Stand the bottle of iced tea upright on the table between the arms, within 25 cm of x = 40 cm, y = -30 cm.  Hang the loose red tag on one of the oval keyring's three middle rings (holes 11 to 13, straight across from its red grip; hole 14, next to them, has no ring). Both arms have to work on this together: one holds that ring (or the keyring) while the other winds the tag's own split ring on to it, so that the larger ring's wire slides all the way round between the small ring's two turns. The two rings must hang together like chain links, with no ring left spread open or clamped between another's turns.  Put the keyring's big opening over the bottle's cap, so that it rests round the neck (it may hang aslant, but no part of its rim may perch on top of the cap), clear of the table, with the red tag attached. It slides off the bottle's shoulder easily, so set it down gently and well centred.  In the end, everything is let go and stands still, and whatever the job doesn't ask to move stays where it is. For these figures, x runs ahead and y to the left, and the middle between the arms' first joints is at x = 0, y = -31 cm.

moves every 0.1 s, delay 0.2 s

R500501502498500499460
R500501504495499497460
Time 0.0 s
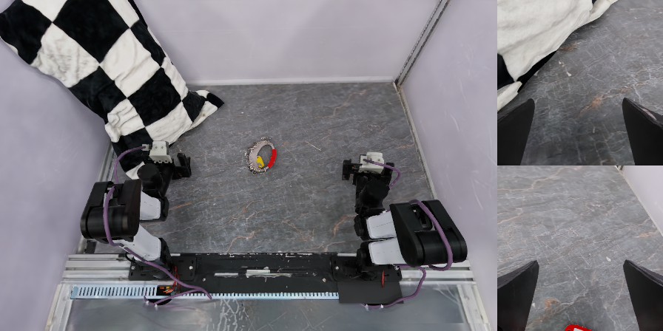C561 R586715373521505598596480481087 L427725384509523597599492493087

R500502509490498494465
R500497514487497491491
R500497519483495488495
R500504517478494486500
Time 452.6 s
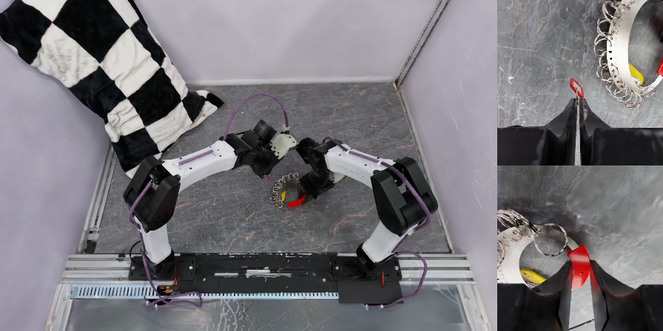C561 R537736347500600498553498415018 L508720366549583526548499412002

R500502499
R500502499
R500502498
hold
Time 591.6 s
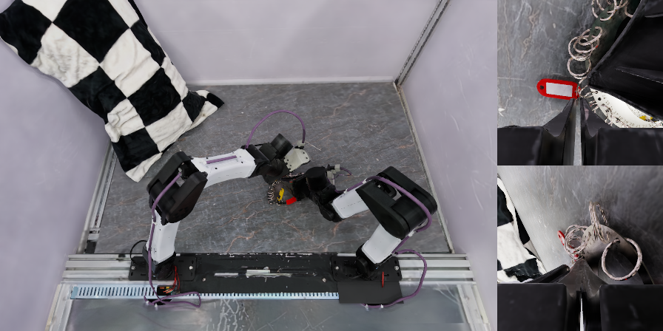C561 R521737367461558572525582448000 L514734368542585531539514409003

R507511497496502496500 L508496503507505481500
R506511497496502496500 L509496503506505483500
R507511497496502496500 L509496504506505484500
R507511497496502496500 L508497504504504488500
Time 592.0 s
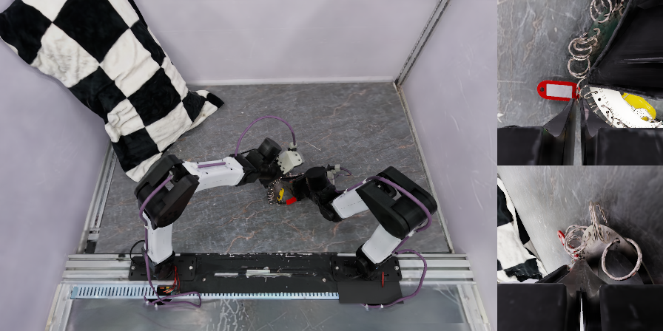C561 R521737367461558572525582448000 L514734367555576535539514409003

R507511497496502496500 L507497503503503491500
R506511497496502496500 L505497503501502494500
R507511497496502496500 L505498502501502495500
R507511497496502496500 L504498502501502496500
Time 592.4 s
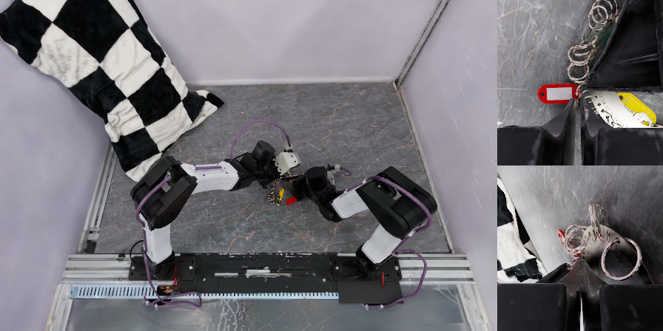C561 R521737367461558572525582448000 L515734368563569536538514408003

R507511497496502496500 L504498502501502496500
R507511497496502496500 L503498502500501497500
R506511497496502496500 L502498503
R507511497496502496500 L501499503
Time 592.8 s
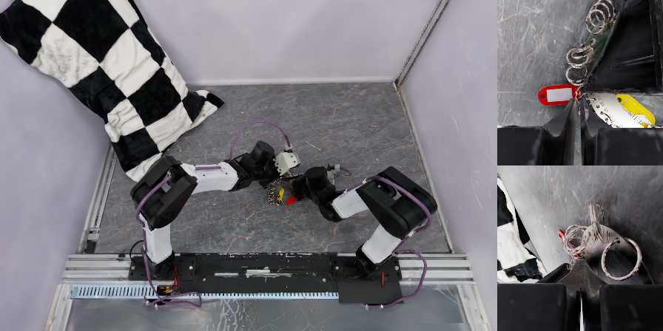C561 R521737367461558572525582448000 L516733368565567536537514408003

R507511497496502496500 L501499503
R507511497496502496500 L501499503
R506511497496502496500 L501499503
R507511497496502496500 L501499502
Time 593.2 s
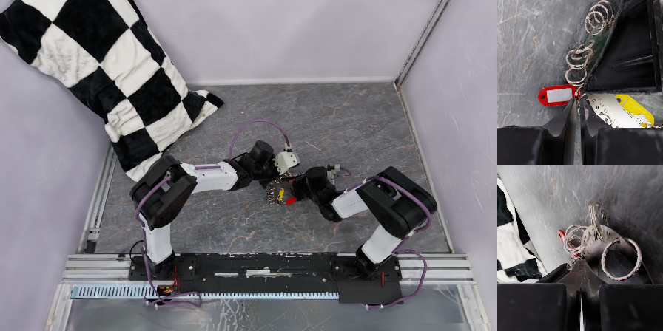C561 R521737367462558572525582448000 L516733368566567535536513408003

R507511497496502496500 L501499503
R507511497496502496500 L501499502
R506511497496502496500 L501499502
R506511497496502496500 L501499502
R507511497496502496500 L501499502
R506511497496502496500 L501499502
R506511497496502496500 L501499502
R506511497496502496500 L500499502
R506511497496502496500
R506511496496502496500 L498500501
R506511496496502496500 L497500500
R506511496496501496500 L496500500
R506511496496501496500 L495501499
R506511496496501496500 L495501499
R505511496496501496500 L495501499
